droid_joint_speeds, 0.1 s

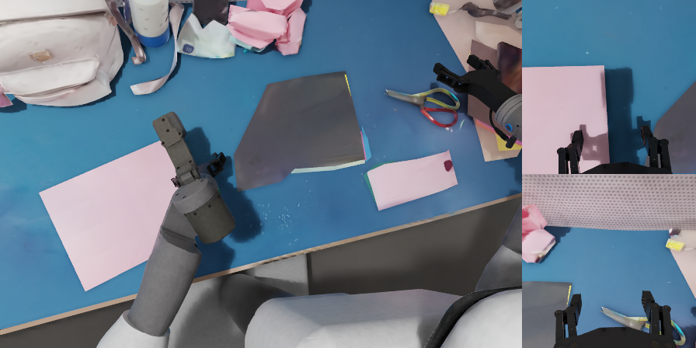R joints -6 16 23 -116 -10 55 47, 470 -333 216, 79 20 -57, 25 -97 0, 72. L joints 18 17 20 -123 -80 33 72, 311 152 44, 44 -4 -90, 42 -88 24, 72. Camera 157 205 852, 16 -22 -96, -6 -98 21

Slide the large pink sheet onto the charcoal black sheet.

[0.00, 0.00, 0.00, 0.00, 0.00, 0.00, 0.00, 0.00, -0.08, 0.00, 0.17, 0.01, -0.11, 0.03, 0.29, 0.00]
